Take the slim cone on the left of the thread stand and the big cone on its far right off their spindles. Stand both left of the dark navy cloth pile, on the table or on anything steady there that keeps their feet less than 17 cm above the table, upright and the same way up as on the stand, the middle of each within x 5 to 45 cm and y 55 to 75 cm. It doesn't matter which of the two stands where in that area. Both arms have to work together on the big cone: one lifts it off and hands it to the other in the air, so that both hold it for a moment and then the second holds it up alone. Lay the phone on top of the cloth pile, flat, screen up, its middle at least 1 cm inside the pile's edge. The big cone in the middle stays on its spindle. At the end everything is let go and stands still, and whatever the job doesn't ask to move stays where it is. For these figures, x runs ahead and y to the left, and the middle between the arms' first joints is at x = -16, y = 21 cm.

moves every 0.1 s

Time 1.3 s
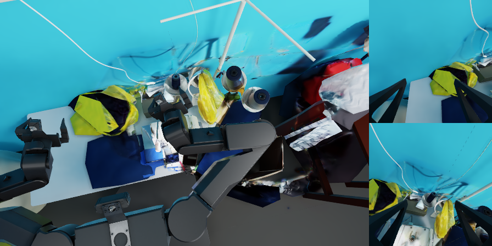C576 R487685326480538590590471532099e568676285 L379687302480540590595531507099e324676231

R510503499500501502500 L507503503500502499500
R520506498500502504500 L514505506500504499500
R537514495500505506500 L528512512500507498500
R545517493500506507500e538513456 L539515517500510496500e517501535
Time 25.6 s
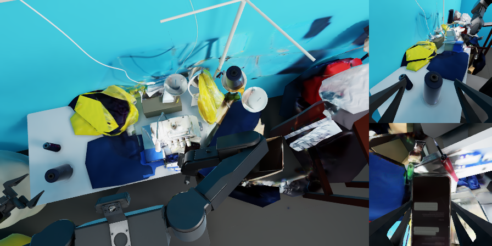C576 R512788278506592539401500517076e566704285 L339747246566523572570515431099e321668175

R498479496499500500490
R495476493
R493479480497500504490
R494484466493501504490
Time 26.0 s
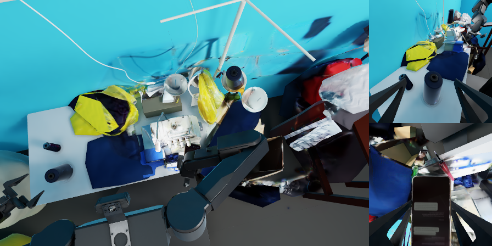C576 R511782273508594534402501519076e566703285 L339747246566523572570515431099e321668175

R492485457492500504490
R490487452491498504490
R474488452491490506490
R458487457493483509490
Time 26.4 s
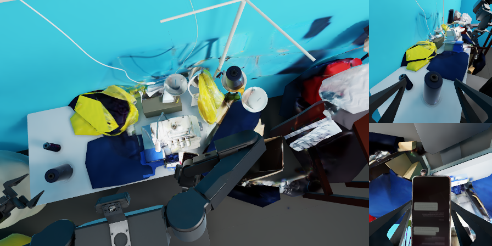C576 R505778260502596529401498515076e561707288 L339747246566523572570515431099e321668175

R440484466496477512490
R438483468497475512490
R435483470498473513490
R438482471498473513490e410509529
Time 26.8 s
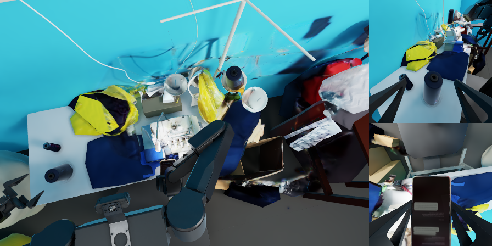C576 R480773249479595523403482484076e533718300 L339747246566523572570515431099e321668175

R439482474499474513490e409497524
R439480480501474512490
R438483489499478509490
R435486497497481507490
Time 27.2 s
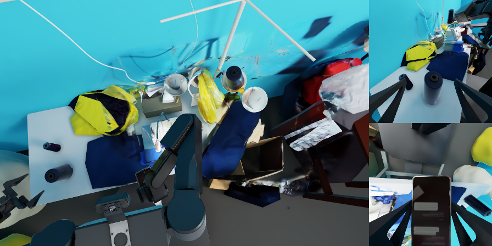C576 R457768239461592506417468454076e503716306 L339747246566523572570515431099e321668175

R435491518493491501490e469463509
R436496530488498494490e482465508
R446501547489506488490
R453504550487513485490
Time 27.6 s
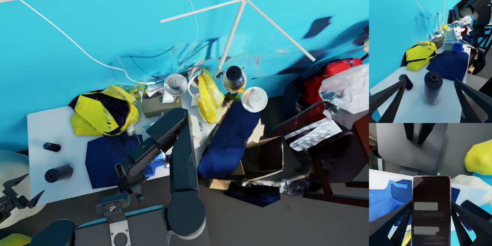C576 R438768246471595487416468455076e496707308 L339747246566523572570515431099e321668175

R464507549487514483490
R467507551488514482490e478470502
R470507549487514482490e469466500
R472508552490513482490
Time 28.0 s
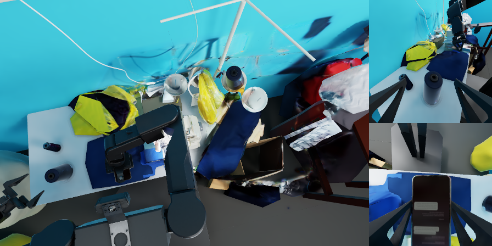C576 R425772263495593464404486477076e486698308 L339747246566523572570515431099e321668175

R479516542491511484490
R483521533493509487490e463485491
R491526520497505492490e471491492
R497529516503502496490
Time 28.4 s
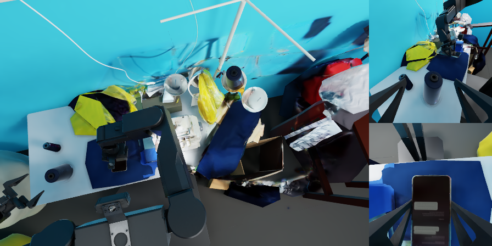C576 R419781273505590456401499487076e475696305 L339747246566523572570515431099e321668175

R501523506
R503519500
R503517493
R501514494
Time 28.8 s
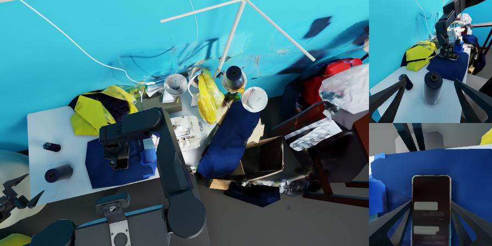C576 R419787275504590457401500489076e473698304 L339747246566523572570515431099e321668175

R501508495
R501506495
R501505495
R501504495
R501504495
R501504495
R501504495
R501503495
R501503495
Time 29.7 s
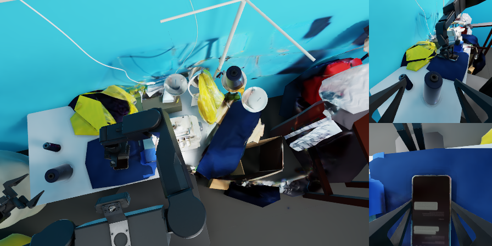C576 R419788275505590456401500489076e473699304 L339747246566523572570515431099e321668175

R501503495499499500519
R501502495499499500519
R502493495499499500517
R506483497
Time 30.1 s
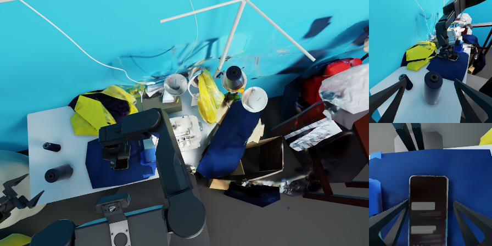C576 R418788274504590457401499488092e473698304 L339747246566523572570515431099e321668175

R507468498
R507456500
R504448508
R504449509
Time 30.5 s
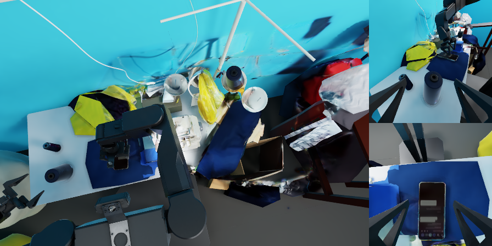C576 R420775273506589455401501488092e476691306 L339747246566523572570515431099e321668175

R505460504e506458502
R504468504e502459500
R508481508504499498500
R505492503
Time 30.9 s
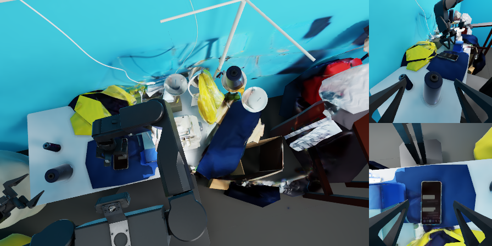C576 R420765275504590456401499489092e477681306 L339747246566523572570515431099e321668175

R505496500
R505497500
R505497501
R505497500
R503497500
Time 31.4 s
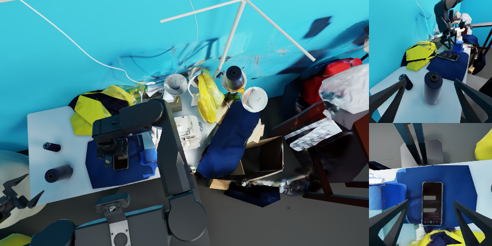C576 R421765274505590456401500488092e477681306 L339747246566523572570515431099e321668175

R502497501
R501497502
R501498502
R501499501
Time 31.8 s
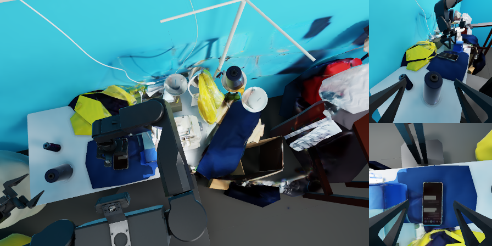C576 R421765274505590456401500488092e477680306 L339747246566523572570515431099e321668175

hold
hold
hold
hold
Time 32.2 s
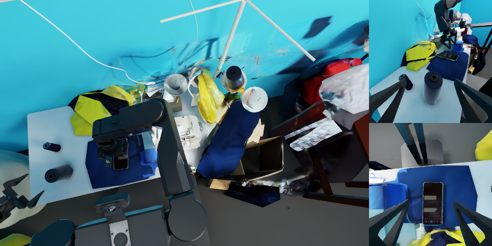C576 R421765274505590456401500488092e477680306 L339747246566523572570515431099e321668175

hold
hold
hold
hold
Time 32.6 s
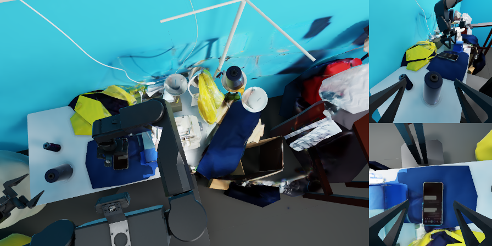C576 R421764274505590456401500488092e477680306 L339747246566523572570515431099e321668175

hold
hold
hold
hold
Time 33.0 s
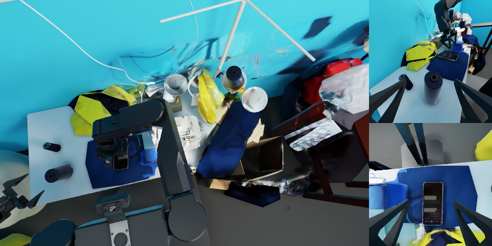C576 R421764274505590456401500488092e477680306 L339747246566523572570515431099e321668175

done
